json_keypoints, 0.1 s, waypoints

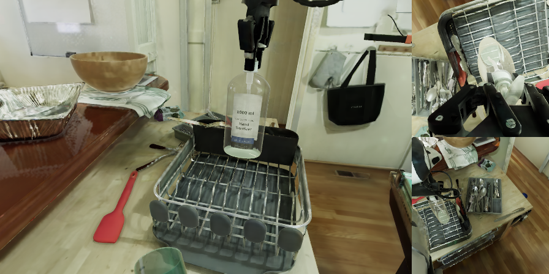R 524 55 356, 0 1 -100, 13 99 1, 30. Camera 384 611 454, 37 -82 -45, -91 -42 3
{"arm": {"points": [524.9, 54.0, 476.0, 521.2, 30.8, 355.7, 527.6, 80.1, 356.2]}}

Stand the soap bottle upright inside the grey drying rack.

{"arm": {"points": [516.1, 50.6, 451.2, 513.6, 41.2, 331.2, 517.3, 61.0, 331.2]}}
